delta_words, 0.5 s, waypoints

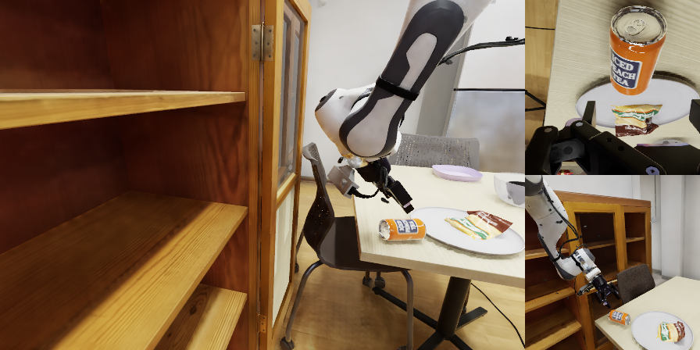R 363 280 614, 65 76 4, -6 0 100, 87. Camera 385, 0 31 95, 100 0 0

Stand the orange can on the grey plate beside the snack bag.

R right 6 down 58 near 1 tipaway 0 close 1
